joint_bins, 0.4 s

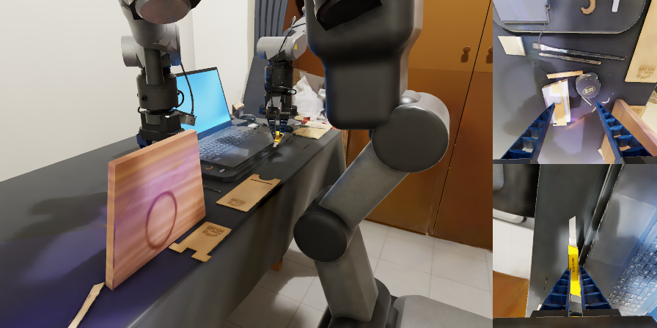R joints -67 -57 85 -123 117 -74 70, 251 -145 65, -2 0 -100, 95 30 -2, 14. L joints -73 67 -86 -97 -95 -62 -52, 364 271 78, 0 0 -100, -100 -7 0, 77. Camera -187 821 402, 46 -80 -38, -87 -50 0

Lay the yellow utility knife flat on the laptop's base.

110 135 133 157 107 138 108 10 131 128 136 92 110 116 92 215
